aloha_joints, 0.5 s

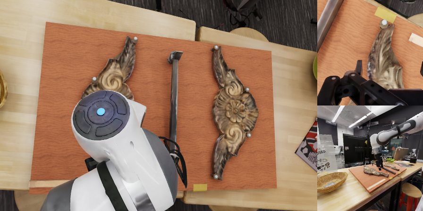R joints 41 -12 -19 -126 -6 99 4, 390 137 112, -26 -16 -95, -35 94 -6, 89. Camera 449 193 732, 12 -24 -96, -5 -97 24
[0.717, -0.207, -0.328, -2.202, -0.108, 1.724, 0.074, 0.99]

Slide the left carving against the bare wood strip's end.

[0.714, -0.170, -0.354, -2.168, -0.083, 1.695, -0.076, 1.00]
